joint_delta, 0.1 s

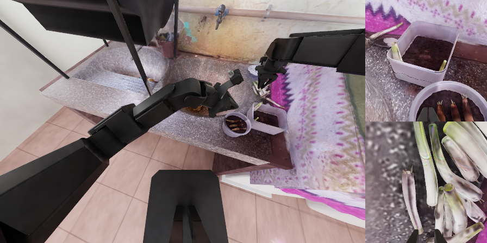R joints -89 42 112 -68 -102 -33 77, 631 -374 38, -14 -12 -98, -13 -98 14, 12. L joints 41 -11 -56 102 53 -24 -47, 441 -158 115, -2 -93 -38, -100 2 0, 1. Torso joints 60. Base. Camera 217 26 398, 50 0 -87, 0 -100 0

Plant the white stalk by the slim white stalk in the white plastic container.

R499520486495476450499507 L500500500500500500500499 B500500500
